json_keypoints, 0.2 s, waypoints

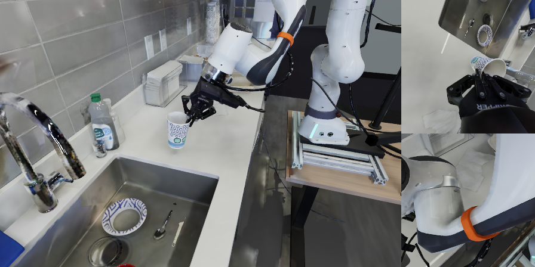R 471 398 315, 40 21 -89, 78 42 45, 9. Camera 214 1039 742, 26 -78 -57, -95 -32 0
{"arm": {"points": [422.9, 373.5, 422.2, 460.0, 392.2, 308.7, 482.8, 404.5, 321.9]}}

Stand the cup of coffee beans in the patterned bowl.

{"arm": {"points": [483.5, 454.2, 419.3, 517.3, 474.4, 305.0, 539.7, 487.6, 317.7]}}
